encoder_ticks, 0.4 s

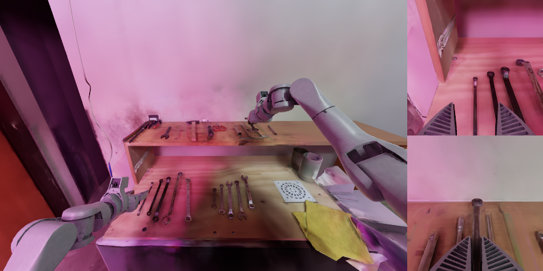R joints 13 -33 -31 -80 83 -63 -47, 847 -240 330, 83 0 -56, 0 -100 0, 12. L joints 69 22 -17 -137 -36 63 10, 569 328 84, 84 0 -54, -1 -100 0, 59. Base. Camera 48 18 611, 91 1 -41, 1 -100 -1
2197,1677,1700,1135,2997,1333,1515,12,2828,2293,1859,488,1642,2765,2165,59,0,0,2048

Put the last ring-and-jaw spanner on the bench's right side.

2217,1665,1687,1137,3023,1337,1501,0,2828,2293,1859,488,1642,2765,2165,60,0,0,2048
